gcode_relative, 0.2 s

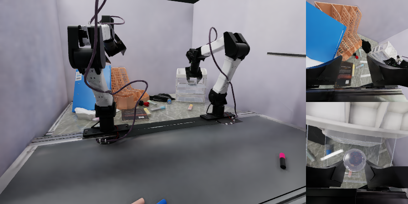R 309 -330 174, 65 -32 -69, -38 -92 7, 58. L 282 226 346, 94 -17 -28, 0 -86 52, 87. Camera -677 316 307, 92 -31 -24, -32 -95 0

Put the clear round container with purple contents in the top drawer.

T1 G91 G1 X0.1 Y0.3 Z-4.4 A0.0 B0.0 C0.0 S43.6
